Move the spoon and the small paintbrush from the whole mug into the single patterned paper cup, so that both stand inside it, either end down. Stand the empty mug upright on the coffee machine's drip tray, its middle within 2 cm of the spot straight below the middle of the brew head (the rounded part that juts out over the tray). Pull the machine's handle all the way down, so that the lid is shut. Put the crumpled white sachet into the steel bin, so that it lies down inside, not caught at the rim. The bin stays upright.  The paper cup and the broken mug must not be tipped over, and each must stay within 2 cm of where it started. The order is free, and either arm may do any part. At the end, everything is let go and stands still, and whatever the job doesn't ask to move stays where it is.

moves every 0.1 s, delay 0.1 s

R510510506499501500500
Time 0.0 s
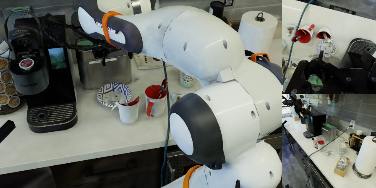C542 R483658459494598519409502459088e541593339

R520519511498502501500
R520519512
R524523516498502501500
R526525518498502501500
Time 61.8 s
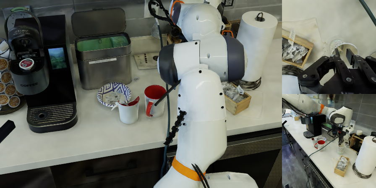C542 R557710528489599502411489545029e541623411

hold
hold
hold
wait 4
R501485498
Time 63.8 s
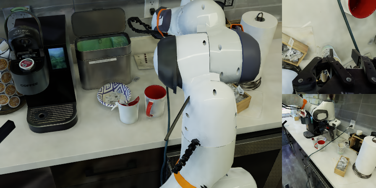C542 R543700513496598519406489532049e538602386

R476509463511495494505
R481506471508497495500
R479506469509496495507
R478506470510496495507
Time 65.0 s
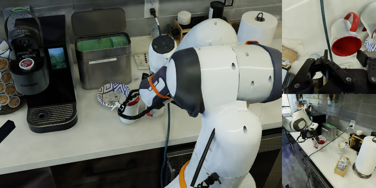C542 R522710486503588547401497514070e542594362

R494499490506499497500
R496499493505499498500
R497498496505500498500
R498498498504500498500
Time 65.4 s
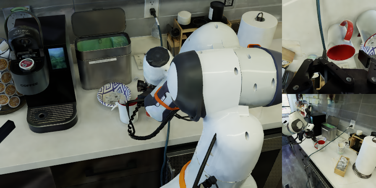C542 R518712480504586551401498511076e542594359

R499498499504500498500
R499497500504500498500
R499497500504501498500
R501497502504501498500
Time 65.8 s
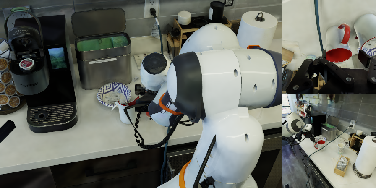C542 R516713478504584553400499509076e542593358

R502496504503501498500
R504495506
R505495508
R505494508
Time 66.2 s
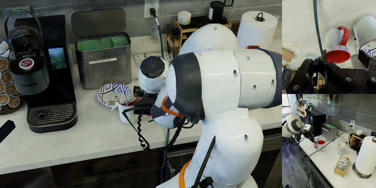C542 R515713477504584554400499509076e542593357

R505495508
R504495508
R502496507
R501497506
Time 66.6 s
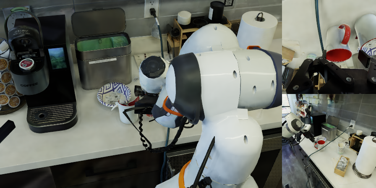C542 R516712477505583555400500509076e542593357

R500499504
R500501502
R501502501
R501503501
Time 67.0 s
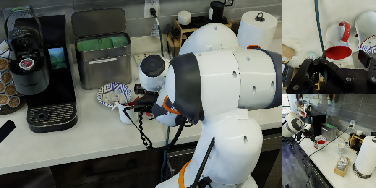C542 R516711479505583556400500510076e542593357

R501503501
R500503501
R500502501
R499502501
hold
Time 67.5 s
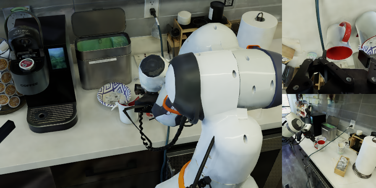C542 R516712479506583556400500510076e542593357

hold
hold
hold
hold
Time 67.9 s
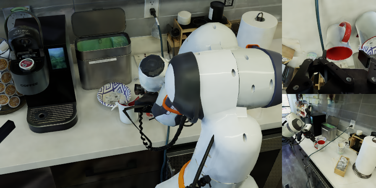C542 R516712479506583556400500510076e541593358

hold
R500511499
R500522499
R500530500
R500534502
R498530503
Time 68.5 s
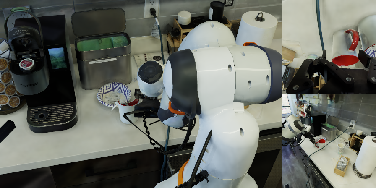C542 R517717478508582556401503510076e541594362

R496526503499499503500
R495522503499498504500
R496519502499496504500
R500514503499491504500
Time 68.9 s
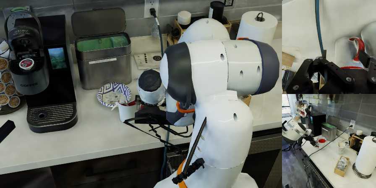C542 R517725479508582556401503510076e540596370

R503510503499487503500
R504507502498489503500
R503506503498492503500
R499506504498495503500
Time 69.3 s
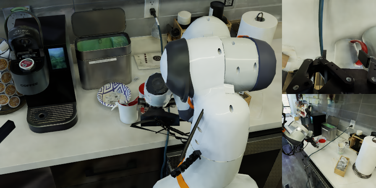C542 R519727480503582557400503501076e540597374

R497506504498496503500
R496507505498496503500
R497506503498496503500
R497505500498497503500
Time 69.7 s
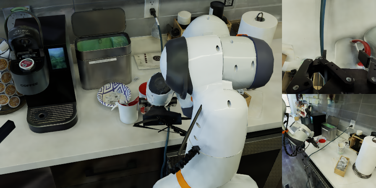C542 R519729482501582558400503498076e540598377

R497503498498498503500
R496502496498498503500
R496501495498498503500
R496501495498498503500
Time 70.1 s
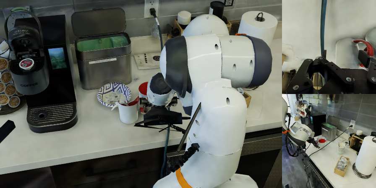C542 R520729483501582558400503497076e540599379

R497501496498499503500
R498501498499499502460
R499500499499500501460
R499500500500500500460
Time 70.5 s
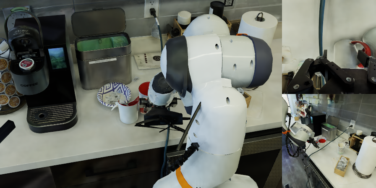C542 R519730482498583556400500496068e541599379

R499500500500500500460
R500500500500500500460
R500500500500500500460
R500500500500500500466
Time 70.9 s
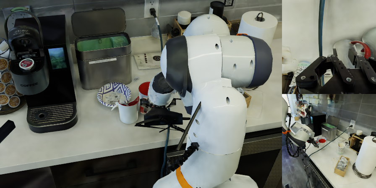C542 R519730482497583556400500496034e541599380

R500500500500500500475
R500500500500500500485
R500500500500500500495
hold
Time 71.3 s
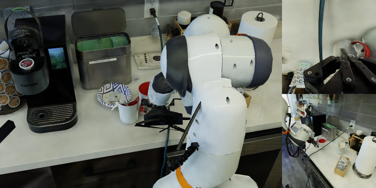C542 R519730482497583556400500496000e541599380

hold
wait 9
R501485498500500500514
R502472495500500500505
R504472493
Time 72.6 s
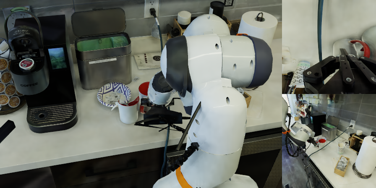C542 R518728483497583556400499496007e541599379

R503470490500500498504
R503472488499501498509
R504477486497501498506
R505475486496501497500
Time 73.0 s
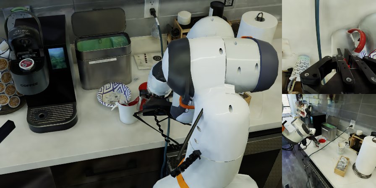C542 R517721486496583556400497497015e541597374

R506475484495501496500
R496479492489504496508
R486483500483506497508
R483489502483505498506
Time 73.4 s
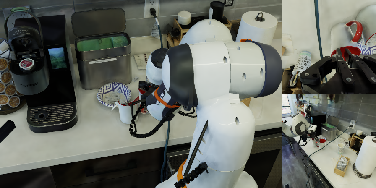C542 R516713488498585552400497502019e540595367

R479492510483505499507
R482497515483506500507
R484501518482507500505
R488505515486504499500
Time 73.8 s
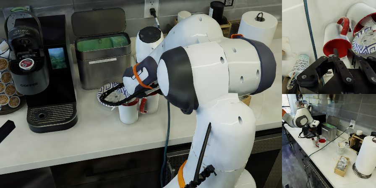C542 R509709491501592539400497509029e538595367

R487506513487503499507
R488506509488503499507
R488505507488503499507
R489503505489502500500
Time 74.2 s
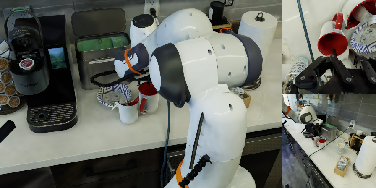C542 R506709497502595530401498514036e534597374

R490503503490502500500
R491502501491501500500
R491502500491501500500
R491502500491501500500
